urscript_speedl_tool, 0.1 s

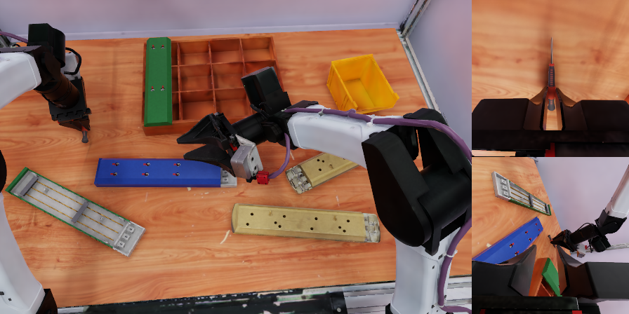R -81 566 312, -90 11 -43, -28 -89 35, 35. L -348 678 439, -7 95 29, 97 0 24, 14. Camera 697, 2 89 46, 100 -2 0

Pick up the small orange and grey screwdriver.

speedl(in_tool([0.000, 0.000, 0.000, 0.00, 0.00, 0.00]), a=5) # right
rq_move(151) # right
speedl(in_tool([-0.032, 0.009, -0.146, -0.06, -0.03, 0.09]), a=5) # left
rq_move(255) # left
